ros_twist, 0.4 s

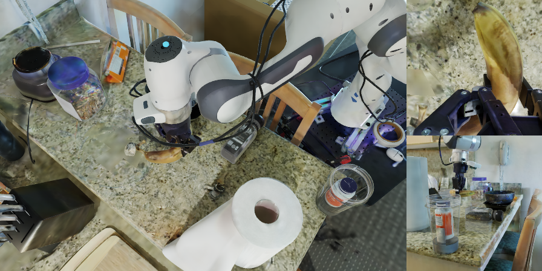R 706 -113 101, 2 6 -100, -39 92 5, 36. Camera 868 250 831, -28 -42 -86, -83 55 0

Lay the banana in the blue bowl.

twist: {linear: {x: -0.075, y: -0.111, z: 0.044}, angular: {x: -0.18, y: 0.00, z: -0.02}}
gripper: {position: 0.035}
